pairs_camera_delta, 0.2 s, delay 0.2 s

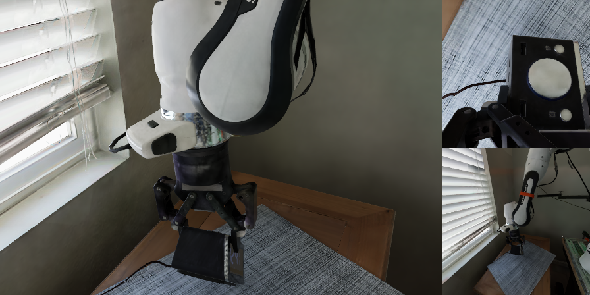R -15 140 593, 8 91 41, 96 4 -27, 74. Camera 513, 0 -88 -48

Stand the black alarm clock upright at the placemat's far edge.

position x=-17 y=-9 z=+14 rotation rx=+20.7 ry=+4.7 rz=-5.5 grip=-40
